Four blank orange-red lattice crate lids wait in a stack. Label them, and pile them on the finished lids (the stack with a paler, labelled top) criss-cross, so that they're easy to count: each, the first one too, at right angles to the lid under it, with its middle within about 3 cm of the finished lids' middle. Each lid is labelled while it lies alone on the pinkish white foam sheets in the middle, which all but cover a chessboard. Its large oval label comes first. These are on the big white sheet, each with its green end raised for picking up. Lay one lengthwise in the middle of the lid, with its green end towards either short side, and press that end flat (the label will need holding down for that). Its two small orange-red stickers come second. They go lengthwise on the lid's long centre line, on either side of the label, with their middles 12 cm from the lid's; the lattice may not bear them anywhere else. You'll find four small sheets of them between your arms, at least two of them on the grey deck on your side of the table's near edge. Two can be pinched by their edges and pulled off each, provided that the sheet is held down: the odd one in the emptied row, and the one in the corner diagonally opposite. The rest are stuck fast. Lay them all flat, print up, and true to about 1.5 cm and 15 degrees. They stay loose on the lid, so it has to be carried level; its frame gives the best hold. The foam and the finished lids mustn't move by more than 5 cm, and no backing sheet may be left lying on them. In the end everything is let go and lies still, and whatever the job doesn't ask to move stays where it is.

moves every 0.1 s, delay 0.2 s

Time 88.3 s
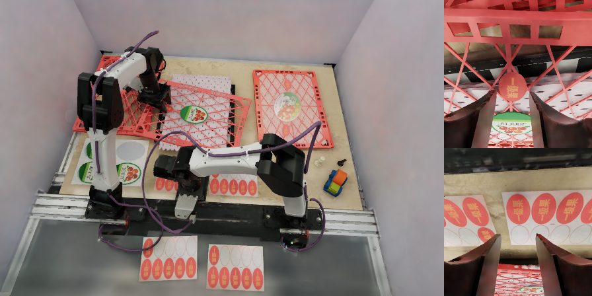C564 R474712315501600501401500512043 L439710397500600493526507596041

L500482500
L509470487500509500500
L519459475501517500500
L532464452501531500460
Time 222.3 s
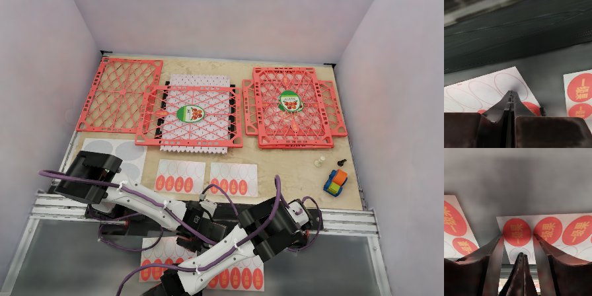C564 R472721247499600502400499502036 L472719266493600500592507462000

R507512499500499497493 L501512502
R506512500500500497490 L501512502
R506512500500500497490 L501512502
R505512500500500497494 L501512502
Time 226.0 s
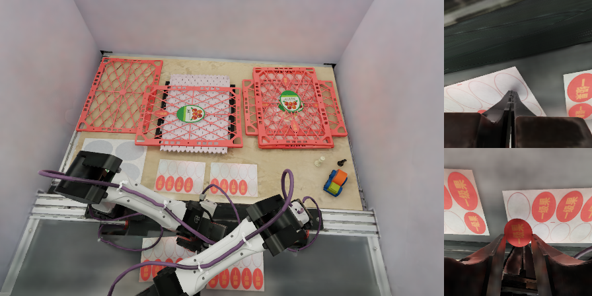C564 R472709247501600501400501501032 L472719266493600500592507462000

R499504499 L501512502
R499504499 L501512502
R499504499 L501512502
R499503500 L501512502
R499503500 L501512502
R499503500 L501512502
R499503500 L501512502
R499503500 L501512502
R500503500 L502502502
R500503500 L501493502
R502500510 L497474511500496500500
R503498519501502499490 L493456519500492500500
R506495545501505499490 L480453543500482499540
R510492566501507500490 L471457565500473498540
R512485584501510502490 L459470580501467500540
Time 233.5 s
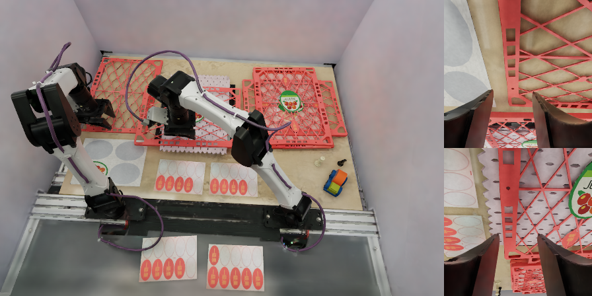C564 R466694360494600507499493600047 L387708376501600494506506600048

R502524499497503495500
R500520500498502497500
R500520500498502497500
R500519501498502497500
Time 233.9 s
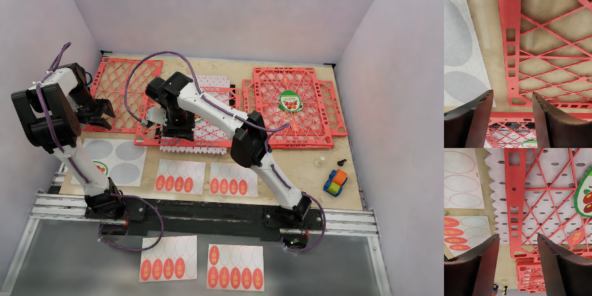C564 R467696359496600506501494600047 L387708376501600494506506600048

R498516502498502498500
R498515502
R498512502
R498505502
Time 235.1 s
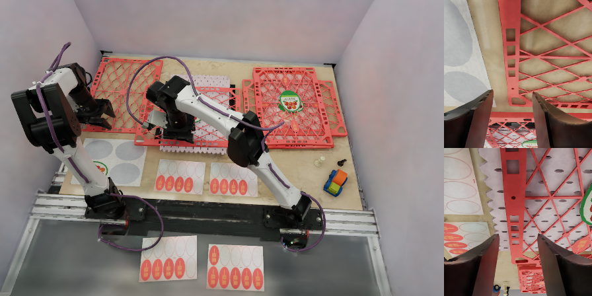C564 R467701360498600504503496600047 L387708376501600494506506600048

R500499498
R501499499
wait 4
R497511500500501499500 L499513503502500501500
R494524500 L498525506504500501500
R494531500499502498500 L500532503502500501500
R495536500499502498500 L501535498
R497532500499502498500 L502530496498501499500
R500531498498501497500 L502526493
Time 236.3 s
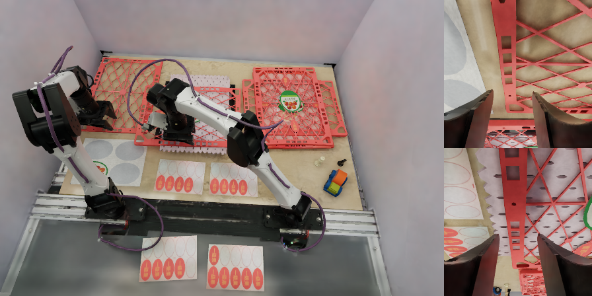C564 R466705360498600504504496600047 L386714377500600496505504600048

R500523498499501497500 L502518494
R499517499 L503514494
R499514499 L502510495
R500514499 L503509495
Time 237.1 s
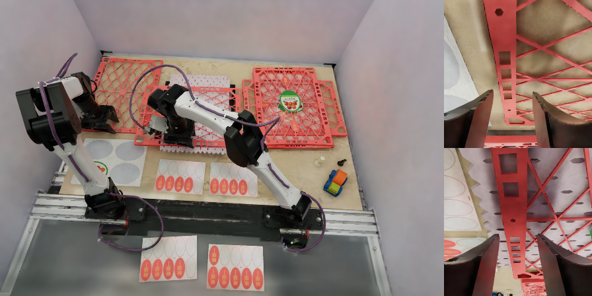C564 R466712360500600502505498600047 L387719377501600496505504600048

L501502498
hold
hold
R500499500500500500461 L500500500500500500461
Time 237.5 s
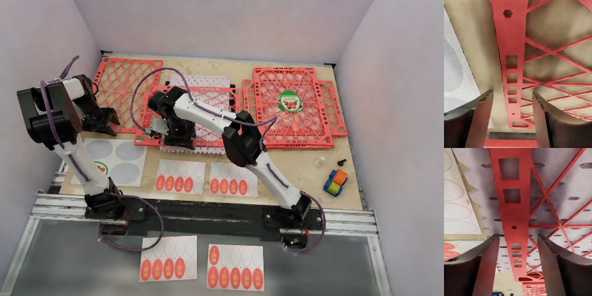C564 R467713359501600502505498600047 L387720375501600494506506600048

R500499500500500500461 L500500500500500500461
R500499499500500500473 L500500500500500500473
R500499499500500500485 L500499500499500500491
R500499499500500500485 L500500500499500500491
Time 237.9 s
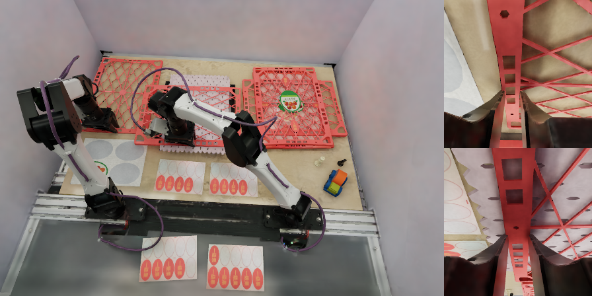C564 R467713359501600502505498600025 L387720375501600494505506600019

R500499499500500500485 L500499500500500500491
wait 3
R500499500
R500494500 L499494501
R500489500 L499490501
R499482500 L499483501
R498476501 L500476501
R498479502 L500477501
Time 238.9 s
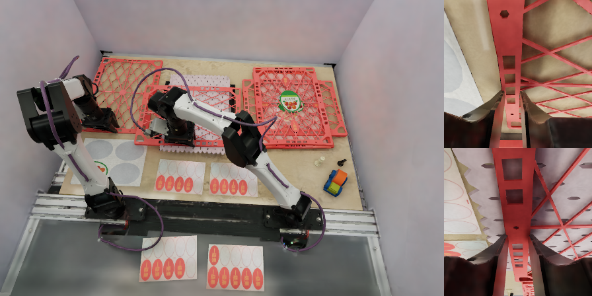C564 R466711359502600502505498600025 L387720375501600493506506600019

R500486502 L500480501
R502493501 L499483502
R501495502 L499484502
R499495503 L499485503
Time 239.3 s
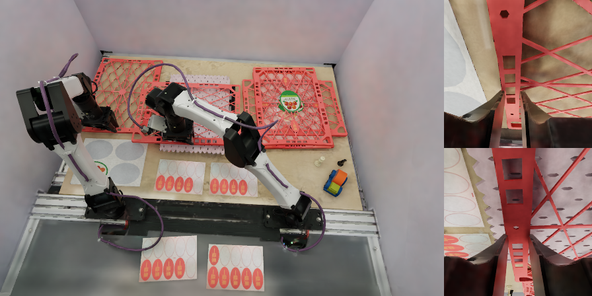C564 R466708359502600502505498600025 L387718375502600492506508600019

R498494504 L498489505503500501490
R498495504 L497493507503500501490
R500497503 L498498506
R501499502 L499501504
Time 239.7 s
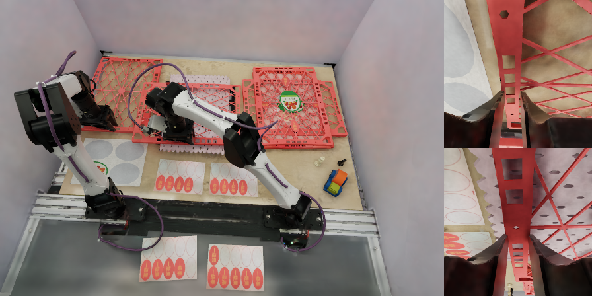C564 R466707359501600503505497600025 L387714375502600492506507600019

R502501501 L500502502
R501501501 L499502501
R501501501 L500502501
L500502501
L500502501
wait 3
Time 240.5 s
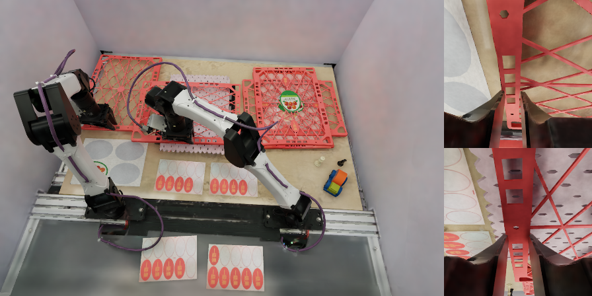C564 R466707359501600503505497600025 L387714375501600493506507600019

hold
hold
L501501499
L501501499
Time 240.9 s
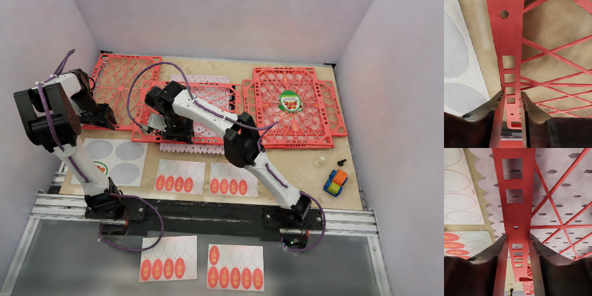C564 R466707359501600503505497600025 L387714376501600494506506600019

hold
L501501498
L500501499
hold
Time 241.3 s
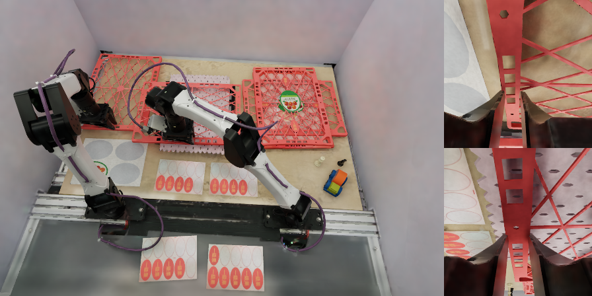C564 R466707359502600502505498600025 L387714376501600494506506600019

R506491500 L501498499
R511482500 L501495499
R522481503 L501492499
R529477509501499503490 L500488499
R539475516502499505490 L500485500
R540475524504499507490 L499482501
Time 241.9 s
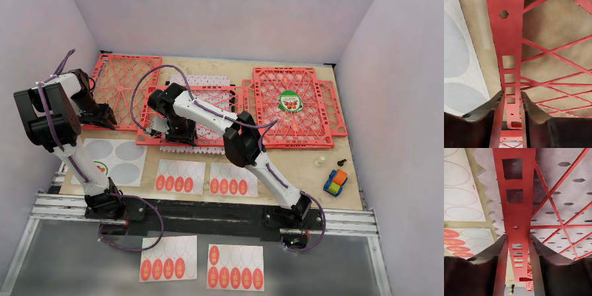C564 R473709357507600498505501600025 L387714375501600493506507600019

R544481530505498507490 L500478501
R544487533506497507490 L500474501
R546489534506496506490 L500468500502502501490
R547490535506495506490 L500463498502504501490
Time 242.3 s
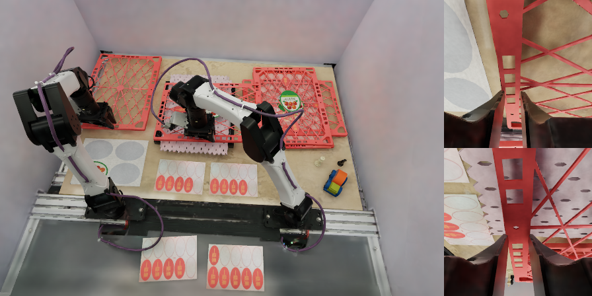C564 R493706363507600496508503600025 L387710375502600492506508600019

R548488535506495506490 L500463493502510501490
R550487534506495506490 L501465488501516501490
R552487530506494505490 L502475484500524500490
R553487527506494505490 L503482482500530500490
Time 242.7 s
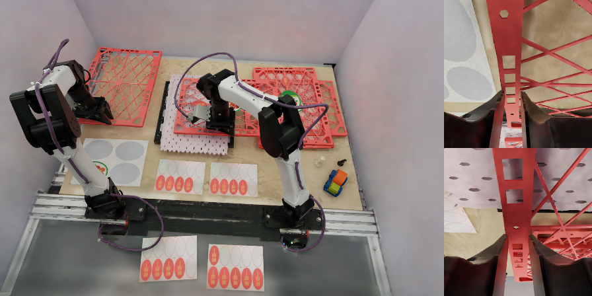C564 R509706370505600496509503600025 L387703375501600494511506599019

R554488522506494504490 L504488485500534500490
R554488521506494504490 L505490488501536501490
R555489518506494503490 L506491493501537501490
R556489516506493503490 L509492497501538501490
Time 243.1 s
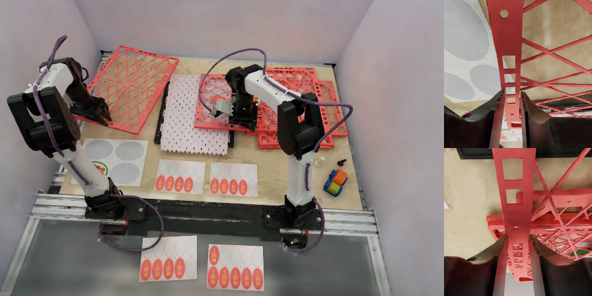C564 R529705374504600496509503600025 L387701371500600493537507593019

R557490512506493503490 L511492501501538500490
R558490510506493502490 L512492506501537500490
R559490508506493502490 L514493512501537500490
R559490508506493502490 L517497514500536500490
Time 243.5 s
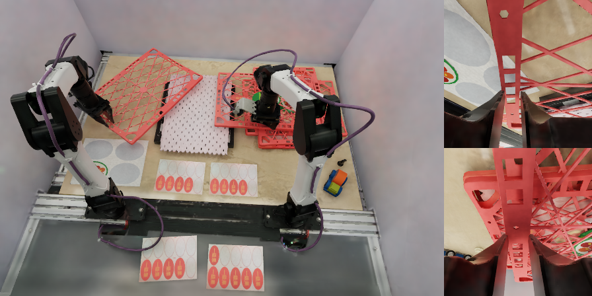C564 R549705375503600496508503600025 L390699371497600495567506574019

R557493508506493501490 L521501516498536500490
R556496508506493501490 L524503517497536500490
R539507508505493501490 L528502520497536500490
R525516508505493501490 L531502522497536500490
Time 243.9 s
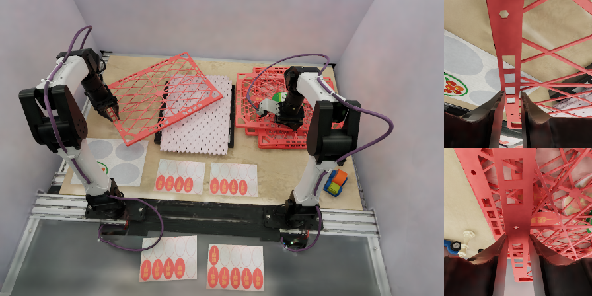C564 R571706374501600497508503600025 L397698379494600498590506543019

R509518509505494500490 L535502522497535500490
R501516511505494500490 L538503522496534500490
R499512513506496500490 L529512515496526500490
R499511512505497500490 L520520508496518500490
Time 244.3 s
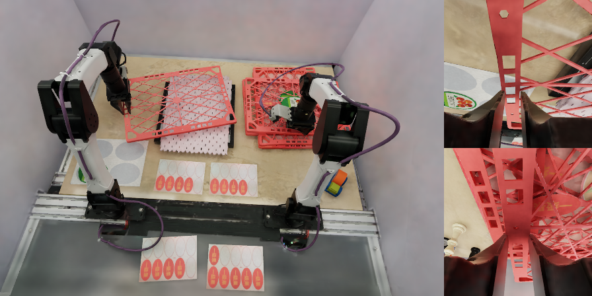C564 R575710372501600497505503600025 L408698387493600501599506514019

R499509510504498500490 L507526499496510499490
R499506509503498501490 L500529497497505499490
R499504508502498501490 L499529497497503499490
R499503507 L499528497497502499490
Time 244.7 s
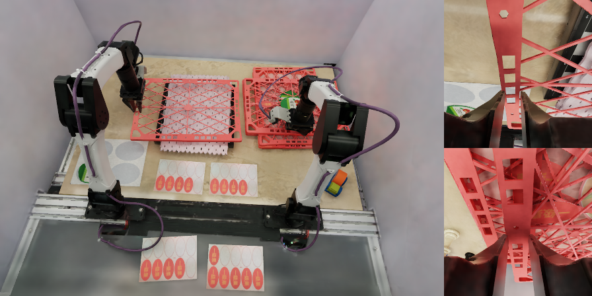C564 R575712374502600501504499600025 L413704389493600501600507499019

R498503506 L499523499
R498502506 L499521498
R499501505 L499517497
R499500505 L499514497
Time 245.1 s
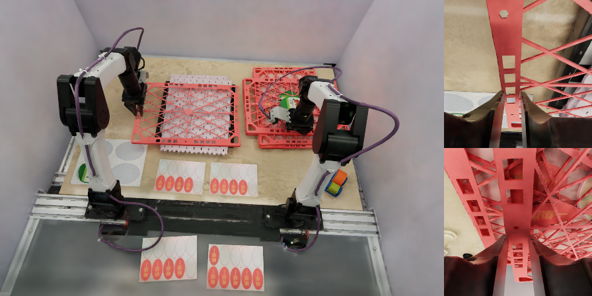C564 R575713374501600500503500600025 L413708389493600501600507498019

R499499504 L499512496497500499490
R498499503 L499511495497500499490
R499499502 L499510495496500499490
R499498502 L499510495496500499490
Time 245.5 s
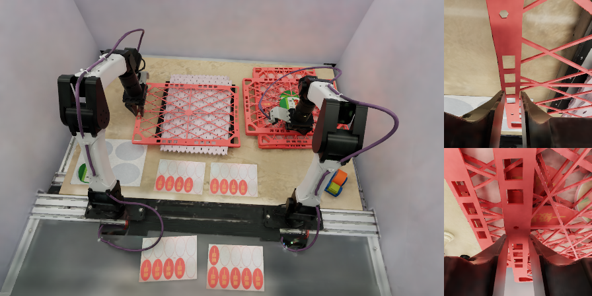C564 R575714375501600501502499600025 L413709389493600502600507498019

R500498502 L499509495497500500490
R500498502 L499506496
R500498502 L499502497
R500498502
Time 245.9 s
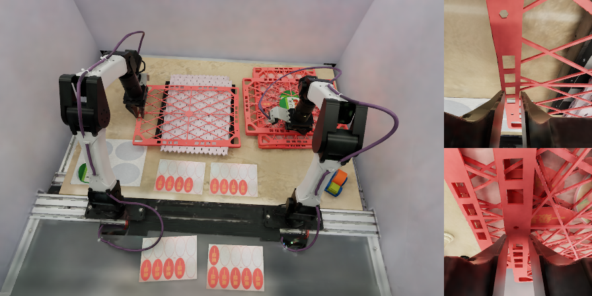C564 R575714375501600501502499600025 L414711388495600499600505498019

hold
hold
hold
hold
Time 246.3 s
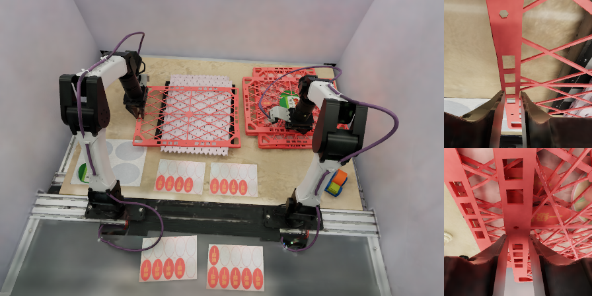C564 R575713376501600502502498600025 L414711388495600499600505498019

R500500499500500499514 L499500499499500500514
R500500499500500499512 L499500499500500501512
R500500499500500499510 L500500499500500500510
hold
R500500498
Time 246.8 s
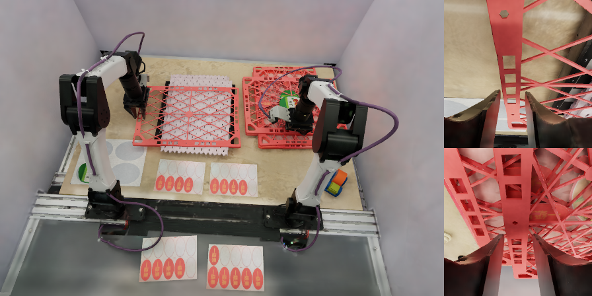C564 R575713376501600502502498600036 L413712388494600498600506498031

R500500498 L501498502
R501500498 L501498502
L501498502
R501492498 L501487502
R500483498 L501475502
R492469490500502500500 L490462489503500500500
R483456479500505500500 L479453475505500500500
R467459457499509500464 L461460451508501500506
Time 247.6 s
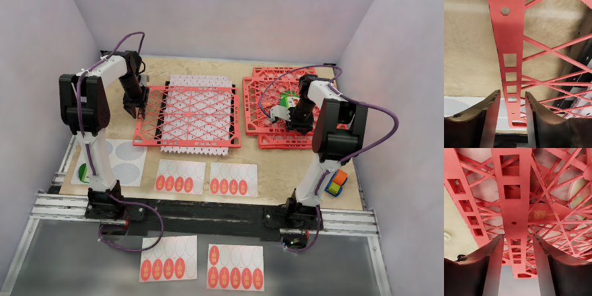C564 R575711377501600503502497600036 L413709388494600499600506497031

R455466441499513500464 L448469435511501500506
R449480428497517500478 L442484429513502501500
R449491420494520500500 L443494436515503501500
R455494426494521500500 L444500443517505501500
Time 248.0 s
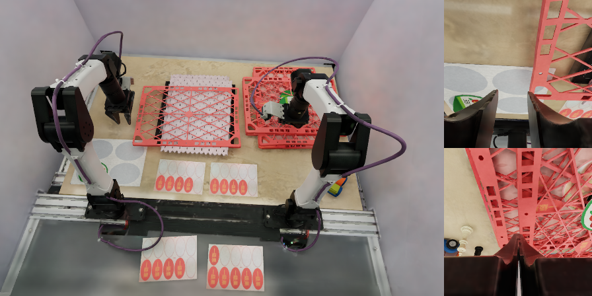C564 R560699366500600507506493600000 L398700368494600503600506501036

R459494432495522499500 L445503445517507501500
R472495446495520499500 L445503445518508501500
R483497458495518499500 L446503445518509502500
R496501473496515498500 L458511459515511502500
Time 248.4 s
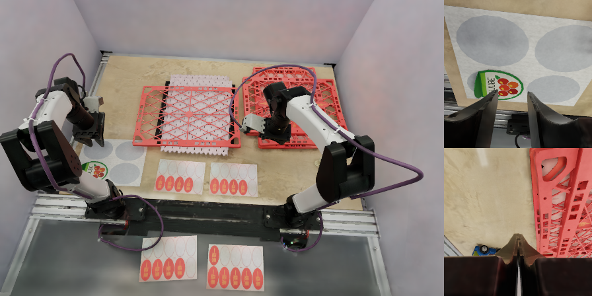C564 R542696347500600505518495598000 L376701343493598516600506507036

R502503481496511498500 L470520472513512502500
R504503486497507498500 L486522493509514501500
R505502489497504498500 L494518504508512501500
R505502490497503499500 L496509511507508501500
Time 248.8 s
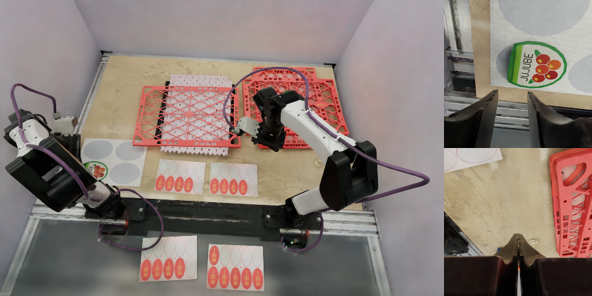C564 R541695344500600504527496596000 L367707331494597524600505503036

R505502490497502499500 L497505510506505500500
R505502492498502499500 L499502508505503499500
R503501495 L500502507504502499500
R502501498 L501501506504501499500
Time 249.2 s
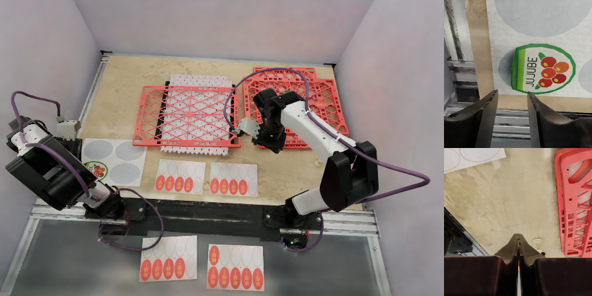C564 R542696342501600502529498596000 L366708332494596527600507498036

L502501505503501498500
L502501504503500498500
L502501503
hold
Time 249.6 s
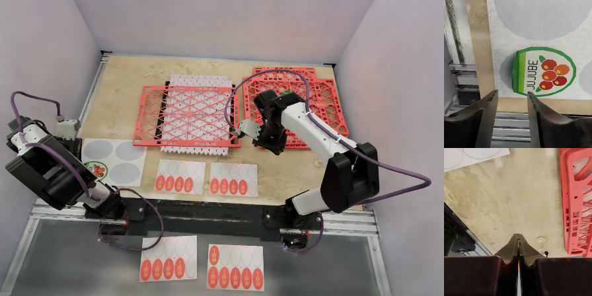C564 R542696342501600501529498596000 L366708333495596529600506497036

hold
hold
hold
hold
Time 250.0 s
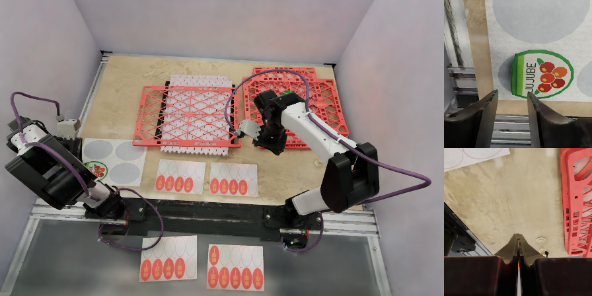C564 R542696342501600501529498596000 L366708334495595531600506497036

R496500494500495500500 L500511499
R492501486500491500500 L499521498499500500500
R482503465500479500500 L499526498
R473504448500468500500 L496524500
R466506432500458500500 L493514503501501503500
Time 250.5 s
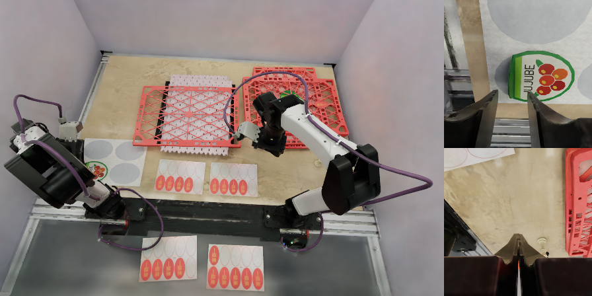C564 R539697335501600501518499598000 L368715332498596528600503497036

R465506426500455500500 L492507504502501504500
R466508422499455499500 L493502503502501504500
R467509422499456499500 L494500502501501503500
R467510422500458499500 L496500501500501502478
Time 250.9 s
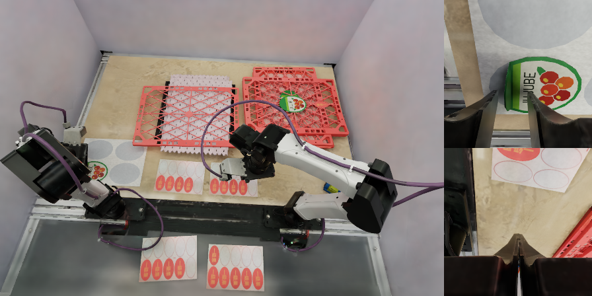C564 R526698313499600502470497595000 L367718333497596529600504497036

R465510423500459500500 L496499501500501502478
R462512423500459500500 L497499501500501502470
R457512423500459502500 L498499500500500501485
R450509421498458505500 L498499500500500501493
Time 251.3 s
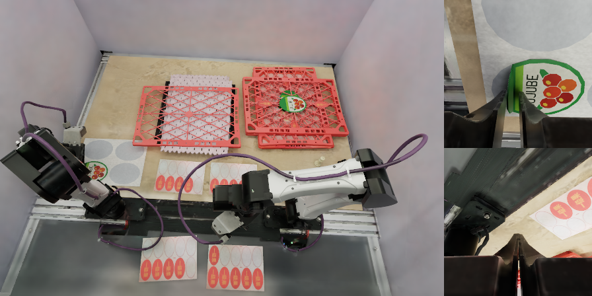C564 R518702287504600502425501566000 L366718333496595530600505497007

R447508418497457506500 L499499499
R447510418496454506500 L499499499
R448511417496451505500 L499499500
R452512421497451504500 L499490500
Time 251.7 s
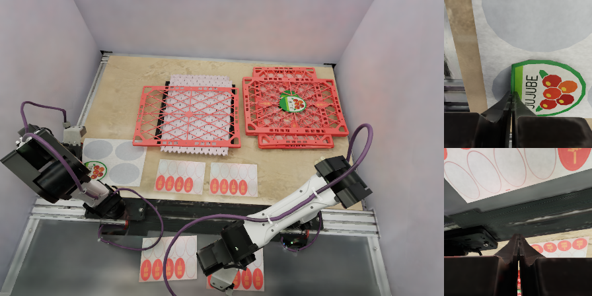C564 R506706263503600504404502527000 L366718333496595530600505497001

R455511424497452504500 L499481499
R465508441497461503500 L502462502
R473505457498470503500 L504445506
R482501476498481502500 L526447522
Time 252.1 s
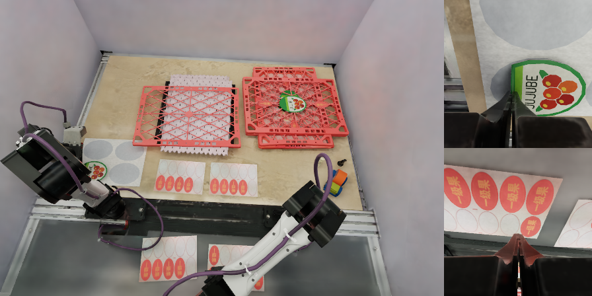C564 R493711239500600501402500480000 L366713333496595530600506497001

R488500485499488502500 L552460533
R492500490499492501500 L575478542496497495500
R494500491500494501500 L578487543496491495500
R494500492500495501500 L572488547497486497500
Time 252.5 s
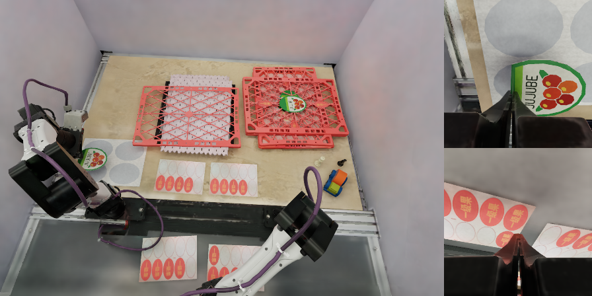C564 R491711236499600500404499471000 L379702343497595532599508487001

R494500492499496501500 L568488552499484499500
R496501493500497501500 L566489557500483500500
R498501496 L566489561502483500500
R499500497 L567489563504484501500
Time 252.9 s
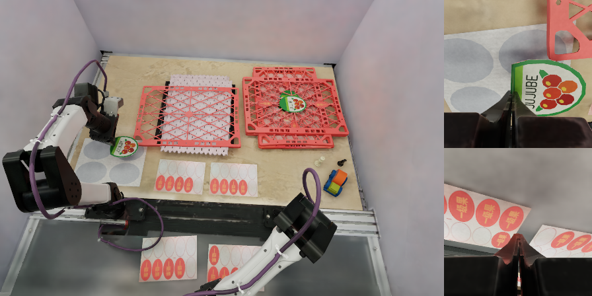C564 R489711235498600500405498468000 L404701356499596526599505485001

L568489564505485500500
L569489564505486500500
L570489563504487500500
L570490560503488500500
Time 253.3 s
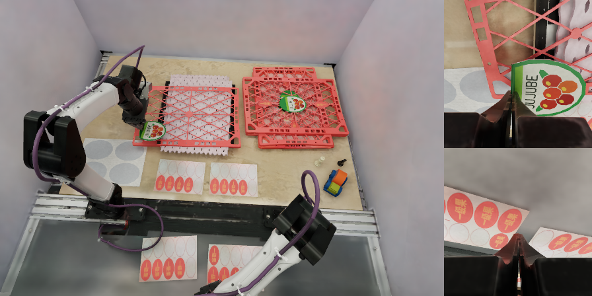C564 R489711234498600500406498467000 L430699376498596527599505491001

L569492555501489501500
L549505537500490502500
L530517522500491502500
L509520505499492503500
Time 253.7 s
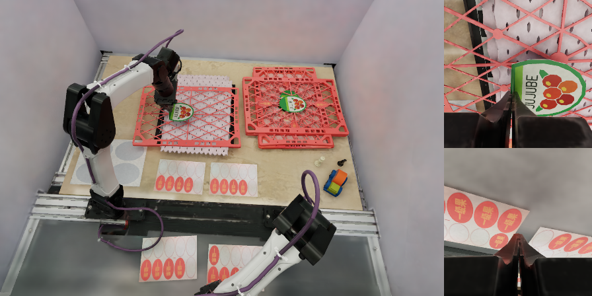C564 R489711234498600500406498467000 L453699393498596530600504495001

L500515503500493503500
L499508504502495502500
L500505504502496502500
L500504503501497502500
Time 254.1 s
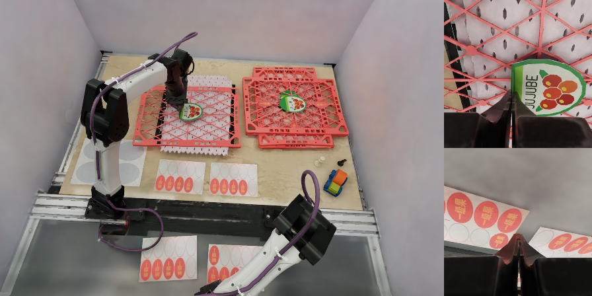C564 R489711234498600500406498467000 L454703393496596528600505497001

L500503503501497502500
L500503503501497502500
L500503503501497502500
L500502503502497501500
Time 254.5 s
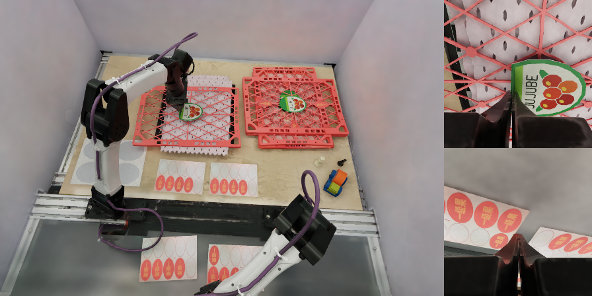C564 R489711234498600500406498467000 L454704393496596528600505498001

L500500503502498501500
L500499503
hold
hold
